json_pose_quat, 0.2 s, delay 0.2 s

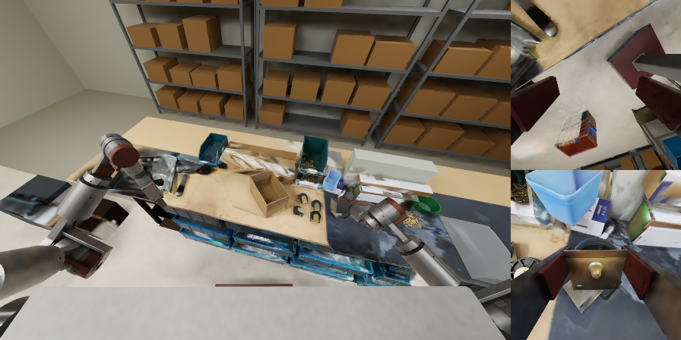R 521 -443 97, 71 -21 -68, -17 -98 13, 51. L 465 409 199, -1 -4 -100, -69 -72 4, 84. Base. Camera 63 0 830, 67 -1 -74, 0 -100 1
{"right": {"position": [0.521, -0.443, 0.097], "rotation": [0.093, 0.914, -0.054, 0.391], "gripper": 0.051}, "left": {"position": [0.465, 0.409, 0.199], "rotation": [0.022, 0.928, -0.372, 0.004], "gripper": 0.084}, "base": [0.000, 0.000, 0.000]}

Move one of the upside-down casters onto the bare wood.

{"right": {"position": [0.515, -0.426, 0.112], "rotation": [0.096, 0.847, -0.076, 0.516], "gripper": 0.010}}
